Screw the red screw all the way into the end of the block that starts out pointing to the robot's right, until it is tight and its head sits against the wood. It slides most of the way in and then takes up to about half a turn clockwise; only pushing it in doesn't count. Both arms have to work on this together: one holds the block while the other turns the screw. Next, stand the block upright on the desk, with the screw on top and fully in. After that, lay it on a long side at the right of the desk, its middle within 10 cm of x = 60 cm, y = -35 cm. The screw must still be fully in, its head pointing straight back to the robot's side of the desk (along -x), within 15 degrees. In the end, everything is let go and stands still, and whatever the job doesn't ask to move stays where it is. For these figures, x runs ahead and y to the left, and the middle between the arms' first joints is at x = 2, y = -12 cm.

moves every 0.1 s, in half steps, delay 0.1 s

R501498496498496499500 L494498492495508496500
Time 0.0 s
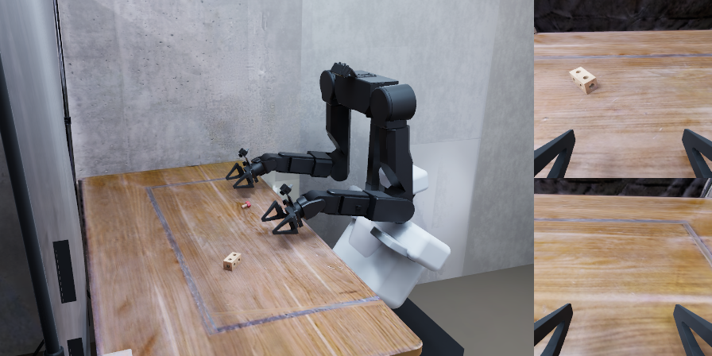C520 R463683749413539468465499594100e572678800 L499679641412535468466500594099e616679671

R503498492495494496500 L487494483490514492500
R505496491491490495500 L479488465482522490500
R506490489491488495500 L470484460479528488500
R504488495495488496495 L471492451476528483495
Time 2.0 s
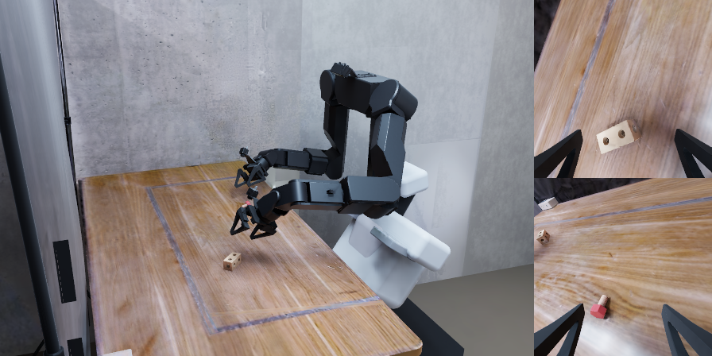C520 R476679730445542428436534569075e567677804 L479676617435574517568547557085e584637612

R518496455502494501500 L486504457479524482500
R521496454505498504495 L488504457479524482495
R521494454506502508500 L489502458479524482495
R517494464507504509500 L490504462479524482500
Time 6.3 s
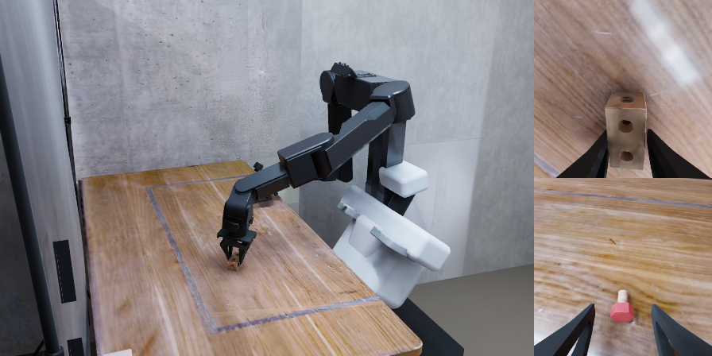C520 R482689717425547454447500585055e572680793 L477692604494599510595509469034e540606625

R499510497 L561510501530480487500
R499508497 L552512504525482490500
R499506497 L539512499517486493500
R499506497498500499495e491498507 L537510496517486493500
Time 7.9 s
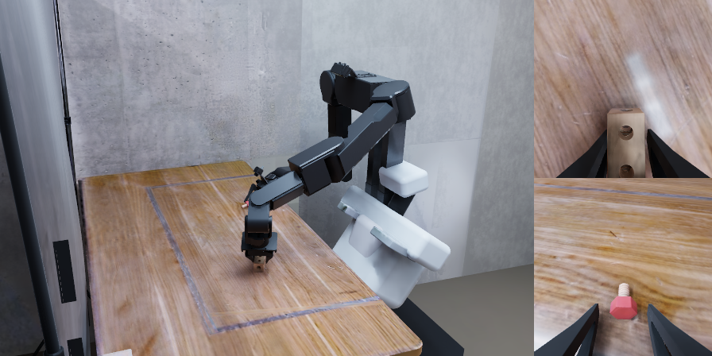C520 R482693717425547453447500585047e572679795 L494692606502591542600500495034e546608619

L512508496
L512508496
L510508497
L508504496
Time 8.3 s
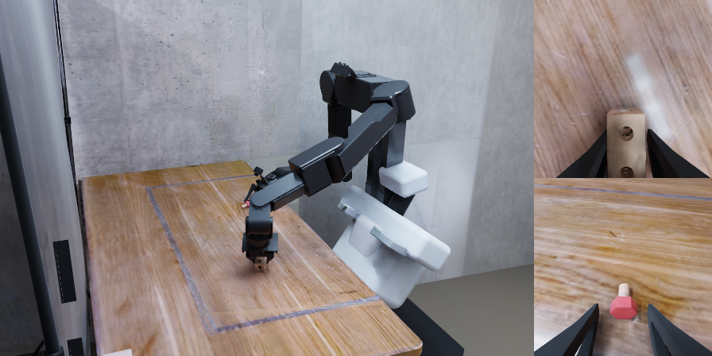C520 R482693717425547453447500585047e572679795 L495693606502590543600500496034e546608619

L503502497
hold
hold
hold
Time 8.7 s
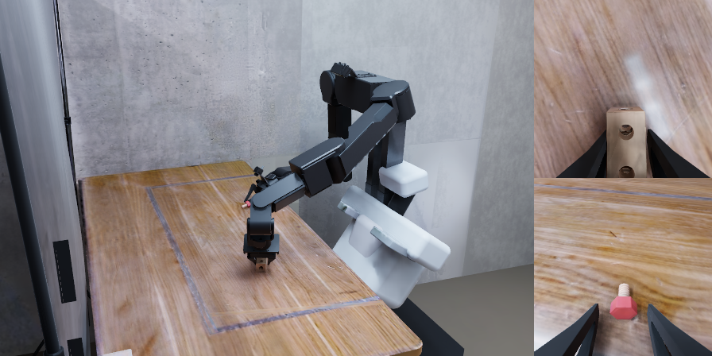C520 R482693717425547453447500585047e572679795 L496693605502590543600500496034e546608619

hold
L500500487
L501502475500496500500
R498500499500500500491 L500504477496496499500
R498498499500500500491 L495504496
L492502510
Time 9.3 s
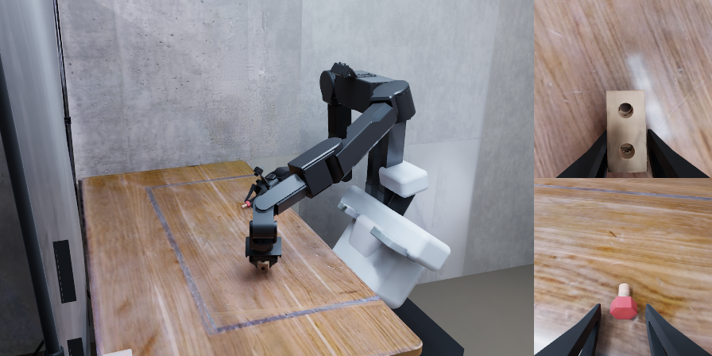C520 R482693717425547453447500585040e572679795 L496693601500590544600500499034e545609620

L495502509
L495502509
L495502509
R500500500500500500463 L495502507500502500465
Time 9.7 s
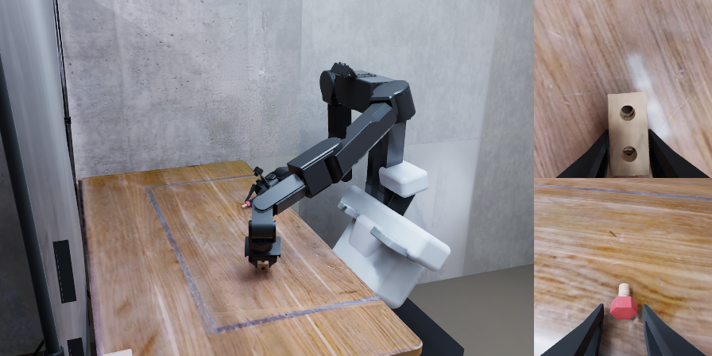C520 R482693717425547453447500585038e572679795 L496693601501590543600500498034e545609620

R500500500500500500463 L499500504500500500465
R500500500500500500477 L500500500500500500472
R500500500500500500477 L500500500500500500472
R500500500500500500477 L500500500500500500472
R500486500504492501490 L499488504504496506490
R498472499510482501490 L497476508511492512490
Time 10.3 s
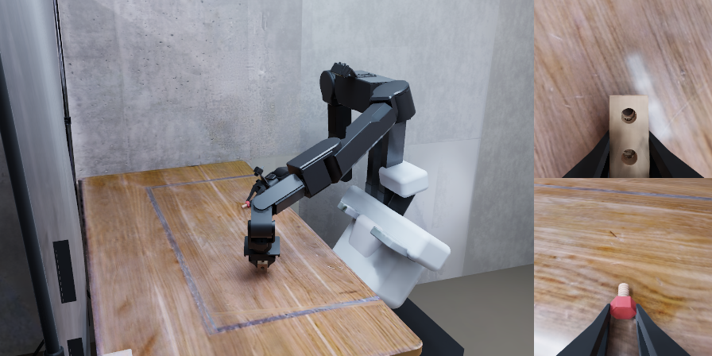C520 R482693717426548452446500584024e570679796 L496693602500590543600500499029e547608618

R491450501516472503490 L495460521517490523490
R478430503516468508490 L491452531518488528490
R469412497515466512490 L488450557523490531490
R471414492515466512490 L483456577523490531490
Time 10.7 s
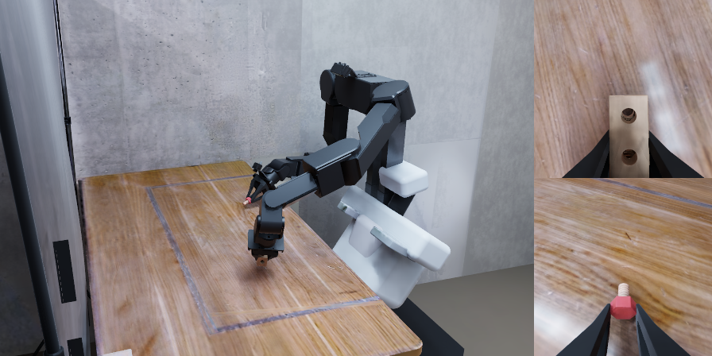C520 R482687716437555444430493572024e561677801 L494688605483586549599513510029e558608610

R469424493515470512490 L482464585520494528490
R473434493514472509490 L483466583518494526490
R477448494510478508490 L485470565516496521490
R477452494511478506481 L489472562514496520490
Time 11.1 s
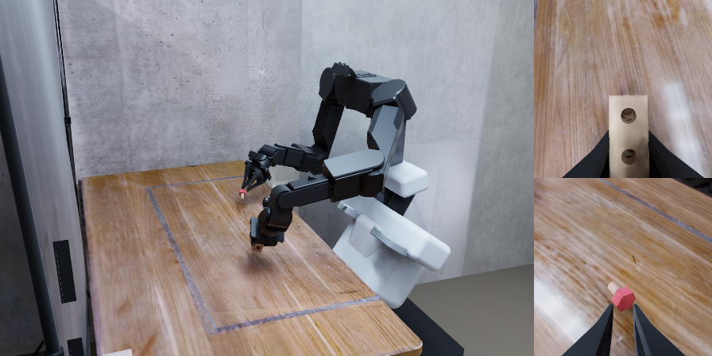C520 R478675713448558437417484554010e544673805 L491683620466575557594528520029e572615605

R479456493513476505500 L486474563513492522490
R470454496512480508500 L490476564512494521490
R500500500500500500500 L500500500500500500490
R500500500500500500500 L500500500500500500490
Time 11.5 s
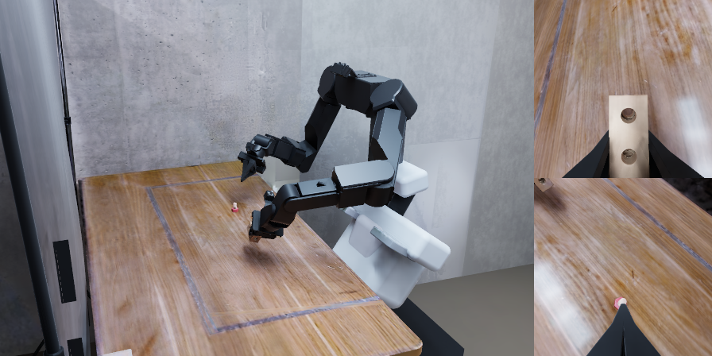C520 R474666711454560434412478542000e533668806 L491682632458566562591534525029e579623605

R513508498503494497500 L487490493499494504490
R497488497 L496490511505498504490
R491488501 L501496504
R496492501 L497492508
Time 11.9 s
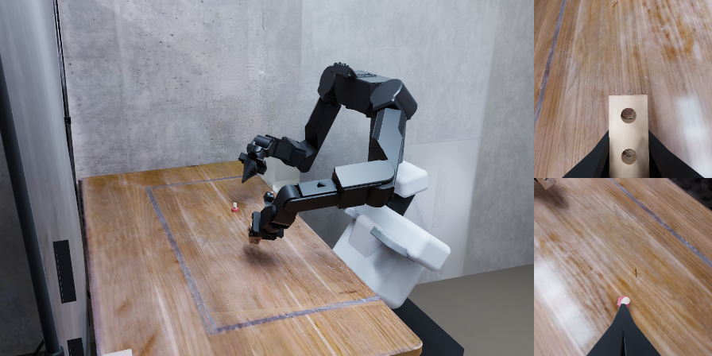C520 R477668711458562434410480539000e533668806 L489682629455568559589535528029e579623605

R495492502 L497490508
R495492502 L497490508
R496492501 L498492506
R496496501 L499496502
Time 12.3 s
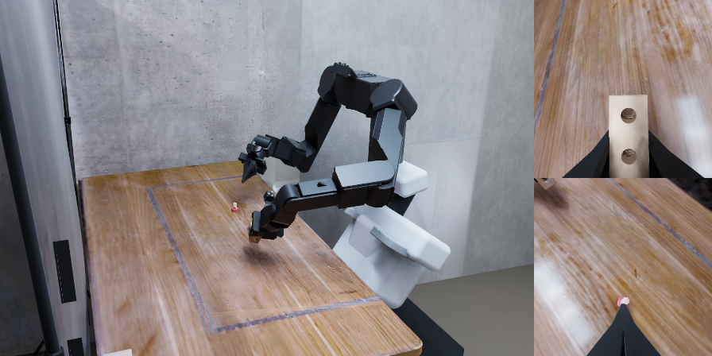C520 R477668711457561434410480539000e533668806 L489682630455567559589535528029e579623605

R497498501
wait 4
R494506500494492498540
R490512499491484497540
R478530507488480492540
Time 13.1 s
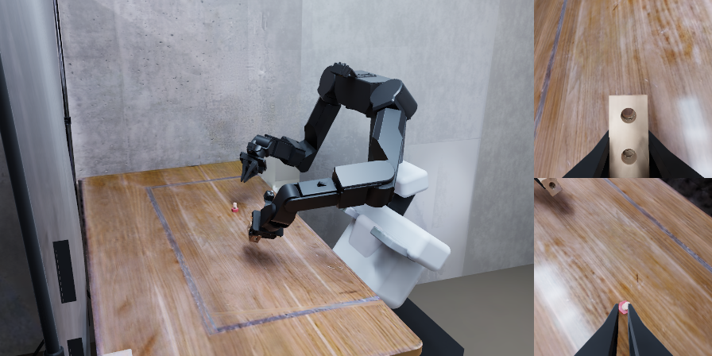C520 R477667709460559429408481535019e532667807 L489681630455567559589536528029e579623605

R471540511487476489519
R463548514488478487509
R464546513485478488500
R468554508486476486500
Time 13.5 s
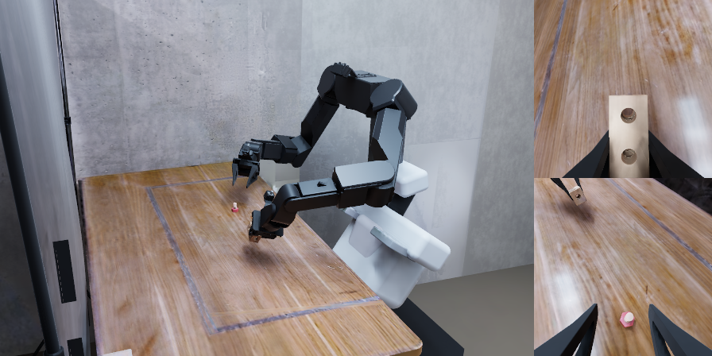C520 R474671708479550416402489518050e526662811 L489681630455567559589536528029e579623605

R471562504488474485500
R473564503491480488494
R477560505497490490494
R489550500497492490500
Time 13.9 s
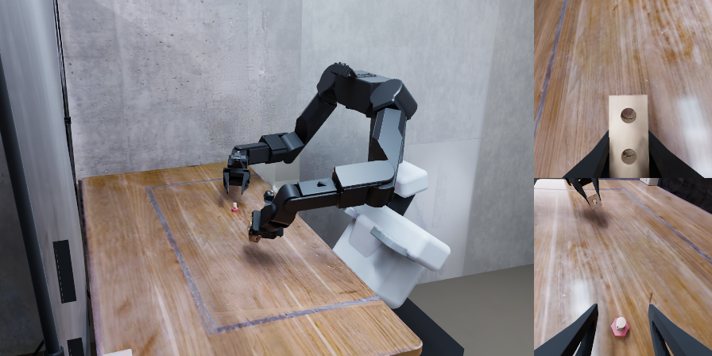C520 R469679708497540408400494501047e518657810 L489681630455567559589536528029e579623605

R497540497498492493500
R496528492498494493500
R502522488498494495495
R505522487499496497495
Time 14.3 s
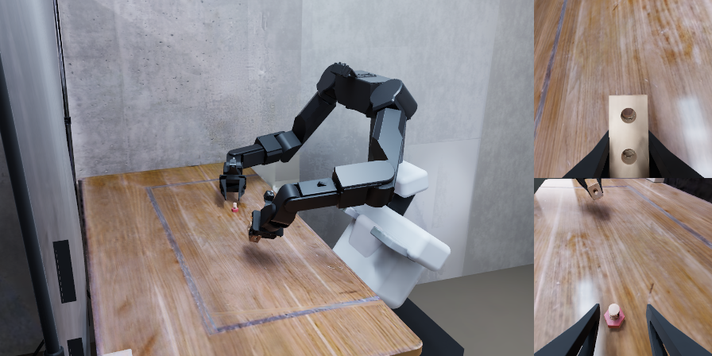C520 R467685709502539408400497496044e515655808 L489681630455567559589536528029e579623605

R507522487
R507520486499498496500
R507518486
R507512487
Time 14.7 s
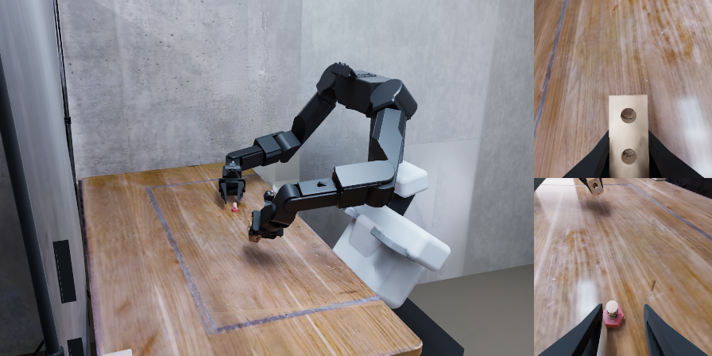C520 R467688708503538408400498496040e514655807 L489681630455567559589536528029e579623605

R510506491
R508504490
R510504491
R510504491
R510504491
R507504492
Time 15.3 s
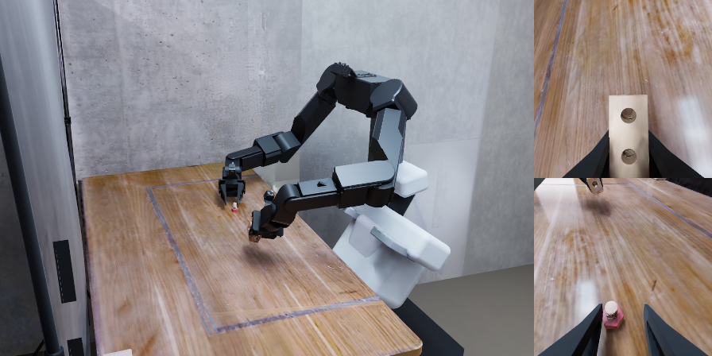C520 R467689708504538408400498495040e514655806 L489681630455567559589536528029e579623605

R506504496
hold
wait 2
R508506501497502497500
R517512500495506496500
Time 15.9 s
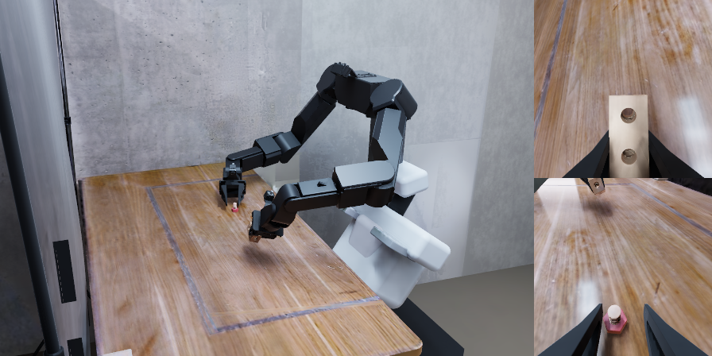C520 R468689707504538408400498495040e514656805 L489681630455567559589536528029e579623605

R516510502495504496485
R519508500497500497485
R503494499497500501492
R501490498
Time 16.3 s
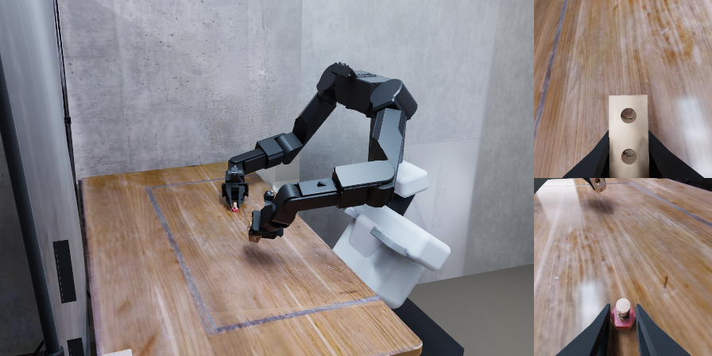C520 R470692707504537407400501496025e516657806 L489681630455567559589536528029e579623605

R501490498
R501492498
R500496500498500499476
R500498500498500499476
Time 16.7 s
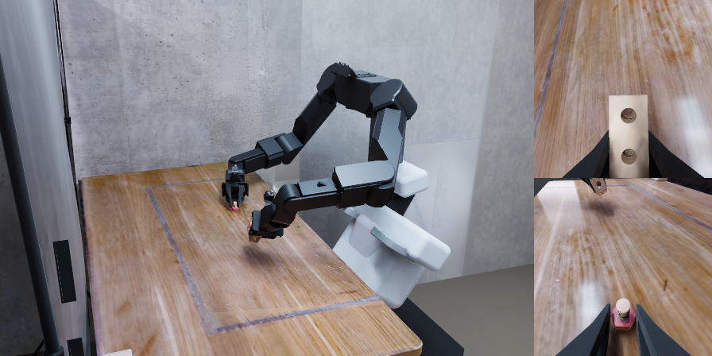C520 R470690707504537407400500496024e516657806 L489681630455567559589536528029e579623605

R500500500500502500478
R500500500500502500478
R504502499498500499478
R502502501509500499490
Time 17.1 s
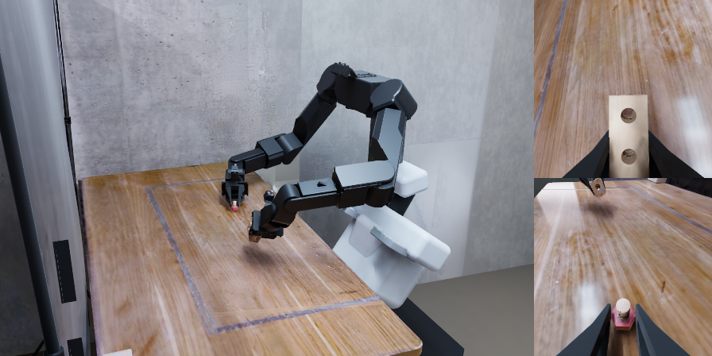C520 R470690707503536407400500497024e516657806 L489681630455567559589536528029e579623605

R502500501520500498490
R501488498527498503490
R498482495532498505490
R498482495535498504490
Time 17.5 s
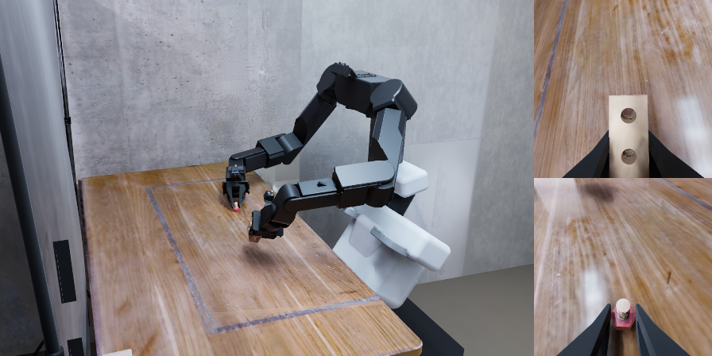C520 R471691708503554416400502498024e516657805 L489681630455567559589536528029e579623605

R497482490534498506490
R500482487534496506490
R503480484534494506490
R501482485534496506490
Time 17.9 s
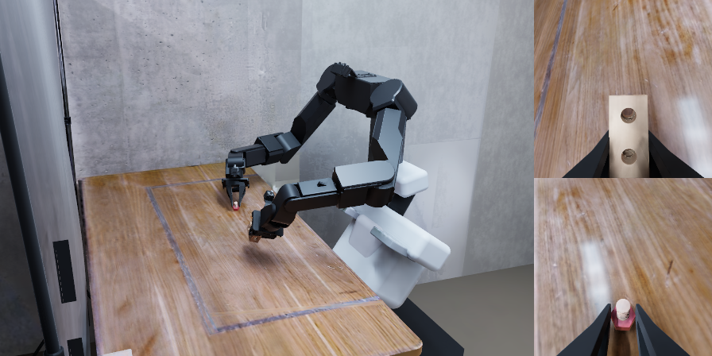C520 R471691708503572431400502498024e513655803 L489681630455567559589536528029e579623605

R499482485532496505490
R501486485534496506490
R499488485535496504490
R502488484535496504490
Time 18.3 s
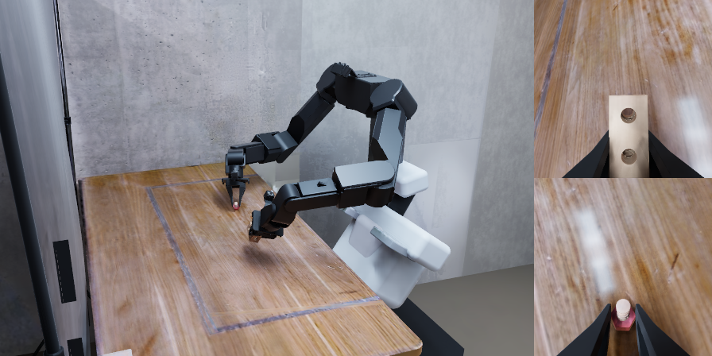C520 R471691708502588453400502498024e508653797 L489681630455567559589536528029e579623605

R496490486535496504490
R498494489535496504490e454454462
R494500492537500503490e450446463
R490504503540498506490
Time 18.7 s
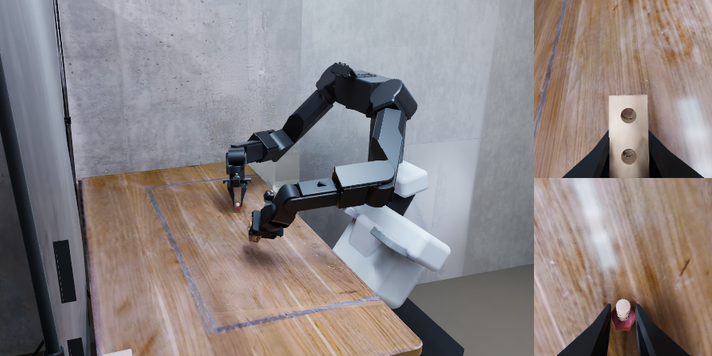C520 R473690706502598479400501497024e501646788 L489681630455567559589536528029e579623605

R492504499539498503490
R498508493539498503490e440410449
R487504500542498507490
R480502510543498509490
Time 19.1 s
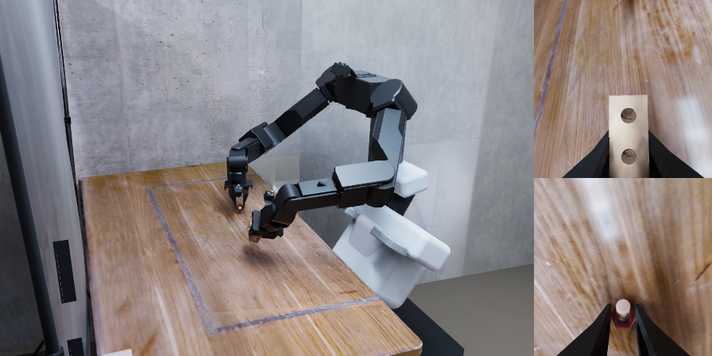C520 R474692705503600501400503497024e493635779 L489681630455567559589536528029e579623605

R487508508542498507490e462398416
R487510508544496507490e475402402
R478506509543498509490
R475504510537502509490
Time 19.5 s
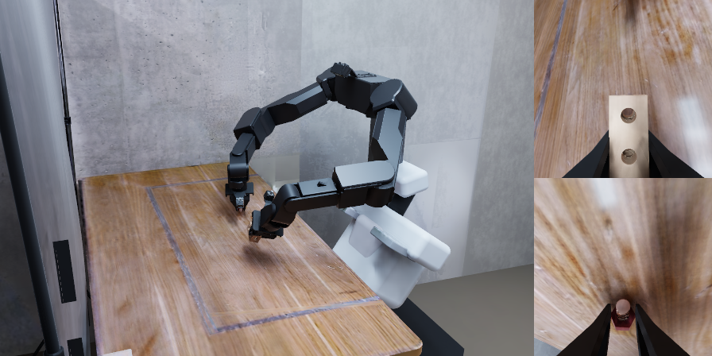C520 R475693704502596528400504495024e486618764 L489681630455567559589536528029e579623605

R476506513529502508490e510448419
R475504517523502508490
R475504517518502509490
R481502512509504505490
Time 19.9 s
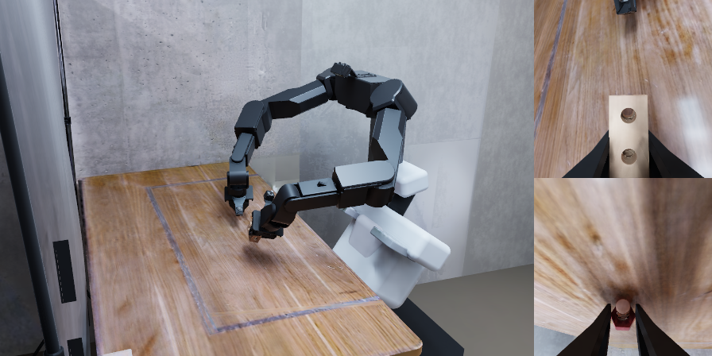C520 R474694704500590544400502495024e488609749 L489681630455567559589536528029e579623605

R485500514505502504490
R485500514503502503523
R485500514503502503523
R485500514503502503520
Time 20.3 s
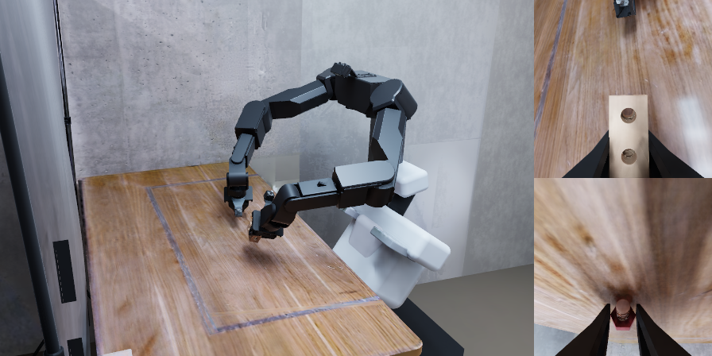C520 R474694705499589546400501496033e489609747 L489681630455567559589536528029e579623605

R488498509
R494500504
R497500503
R497498503
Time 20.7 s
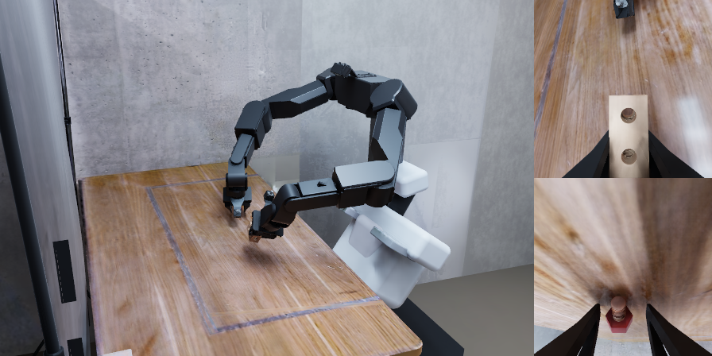C520 R473695705499588547400501496045e488609748 L489681630455567559589536528029e579623605

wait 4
R499498502489500500506
R499496502481500500506
R500490506471500498505
R501490503462500499500e475462559
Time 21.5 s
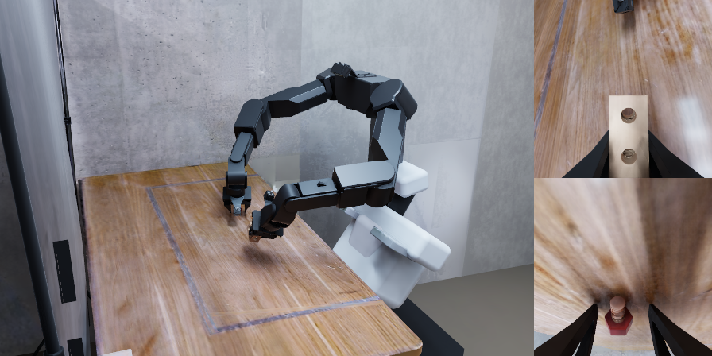C520 R473695706499592539400501497050e487607752 L489681630455567559589536528029e579623605

R506488500460498499500e478462562
R505484504466492501500
R515494501463494497500
R515494501461498497500
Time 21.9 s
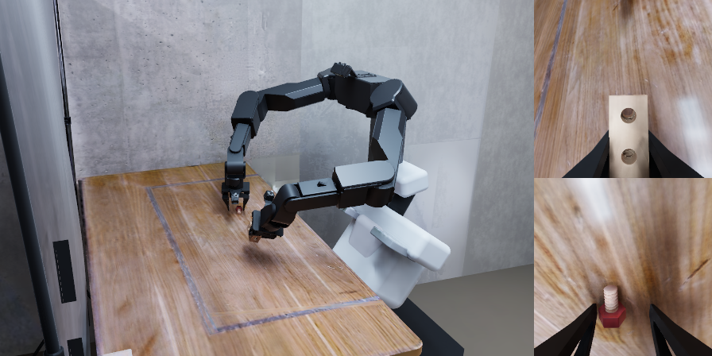C520 R471694707499599512400499497051e483602765 L489681630455567559589536528029e579623605

R513494498461498497500
R518498498462496495500
R522504499462496495500
R521506501462498495500
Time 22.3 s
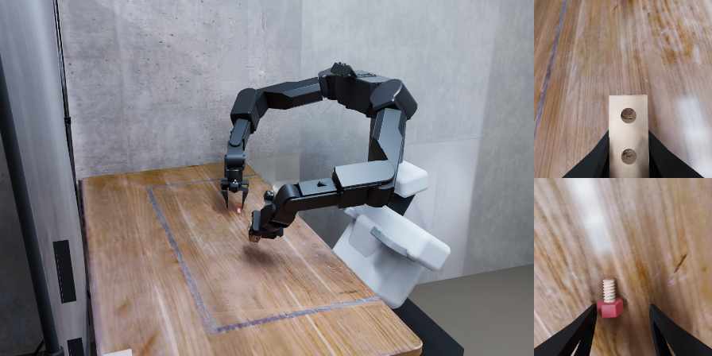C520 R470692706499599483400498497051e481603779 L489681630455567559589536528029e579623605

R520504503462500495500
R516504502462498495500e514540567
R517504500462498495500e516542561
R515506499462502495500
